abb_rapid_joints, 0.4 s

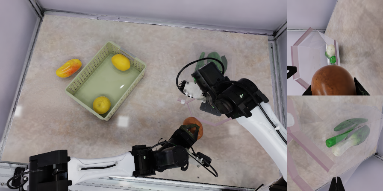R joints 41 105 111 -81 22 -37, 330 -191 227, 41 -12 -91, 88 -22 42, 1. L joints -77 120 85 8 -29 70, 216 -149 155, 65 -64 -40, -36 19 -91, 50. Camera 71 20 920, 32 2 -95, 10 -100 1
T_ROB_R: MoveAbsJ [41.5,105.1,110.5,-81.1,21.5,-37.0], vmax, fine, tool0;
T_ROB_R: g_MoveTo 0.9;
T_ROB_L: MoveAbsJ [-76.6,119.9,84.9,8.3,-29.2,69.6], vmax, fine, tool0;
T_ROB_L: g_MoveTo 50.3;

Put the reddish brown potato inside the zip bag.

T_ROB_R: g_MoveTo 0.0;
T_ROB_L: MoveAbsJ [-77.1,119.3,87.8,13.1,-30.1,70.2], vmax, fine, tool0;
T_ROB_L: g_MoveTo 46.1;
